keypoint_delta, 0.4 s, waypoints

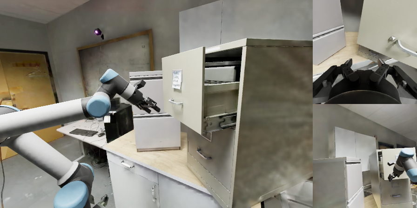R -24 207 708, 69 68 26, 57 -28 -78, 85. Camera 678, -1 23 97, 100 5 0

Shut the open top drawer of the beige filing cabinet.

R501495495510496499509485502
